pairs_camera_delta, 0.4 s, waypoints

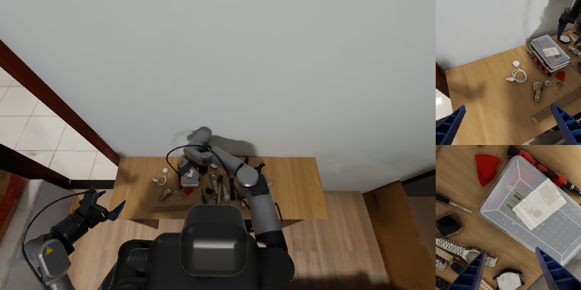R -100 134 1117, -6 50 87, -66 -67 34, 59. L -442 224 880, 34 -39 85, 92 34 -21, 101. Camera 1143, 0 -45 -89

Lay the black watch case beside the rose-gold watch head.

R: position x=+40 y=-10 z=+14 rotation rx=+7.3 ry=-8.7 rz=-28.2 grip=+1
